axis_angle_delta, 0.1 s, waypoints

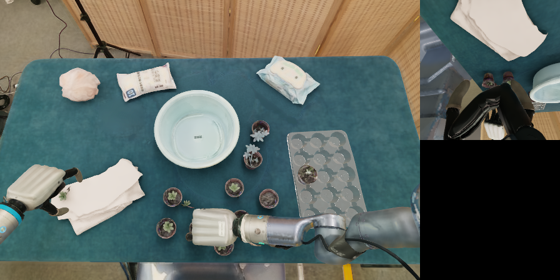R 251 -16 101, -26 2 -97, 6 100 1, 66, tips -22 86 128, -36 141 144, -29 81 87, -42 78 75, -55 82 61. L 360 326 177, -18 -50 -85, 94 -33 0, 67, tips 33 81 127, 49 137 137, 46 76 89, 53 76 66, 69 76 56. Camera 209 -26 859, 37 0 -93, -6 -100 -2

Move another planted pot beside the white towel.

right position: 2.3 1.9 0.3; rotation: -0.31 -0.31 -0.90 1.4; gripper: 7.3; thumb: 0.0 0.0 0.0; index: 0.0 -0.1 0.0
left position: 0.0 0.0 0.0; rotation: 0.86 -0.47 0.18 0.5; gripper: 7.3; thumb: 0.0 0.1 -0.1; index: 0.0 -0.1 0.0
